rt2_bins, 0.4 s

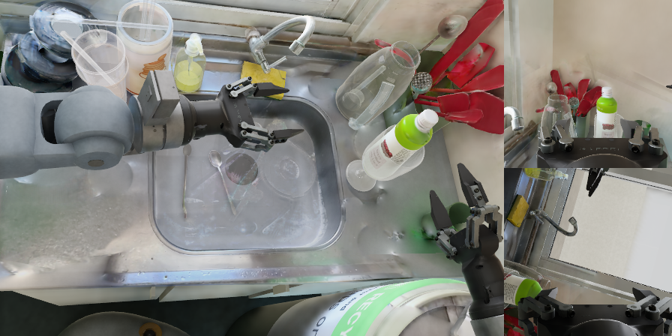R 442 -299 482, 89 44 -10, -3 28 96, 103. L 501 -73 412, 52 -84 -15, -84 -53 6, 71. Camera 137 48 988, 39 -14 -91, 25 -93 25

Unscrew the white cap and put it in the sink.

0 128 127 128 59 96 141 0 145 83 128 127 130 120 83
